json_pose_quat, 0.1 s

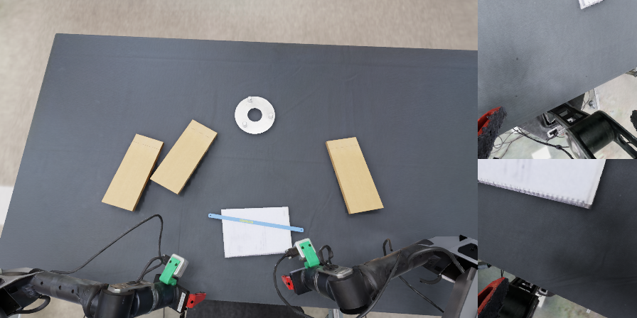R 180 -164 96, -2 20 -98, 26 -94 -20, 97. L 143 141 90, -4 -47 -88, -29 -84 46, 96. Camera 310 -7 872, 24 1 -97, -1 -100 -1
{"right": {"position": [0.180, -0.164, 0.096], "rotation": [0.100, -0.986, -0.133, -0.005], "gripper": 0.097}, "left": {"position": [0.143, 0.141, 0.090], "rotation": [0.241, 0.959, -0.146, 0.016], "gripper": 0.096}}

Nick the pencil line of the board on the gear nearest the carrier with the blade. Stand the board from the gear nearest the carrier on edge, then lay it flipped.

{"right": {"position": [0.182, -0.164, 0.096], "rotation": [0.100, -0.985, -0.141, -0.005], "gripper": 0.060}, "left": {"position": [0.148, 0.143, 0.090], "rotation": [0.240, 0.958, -0.155, 0.033], "gripper": 0.080}}
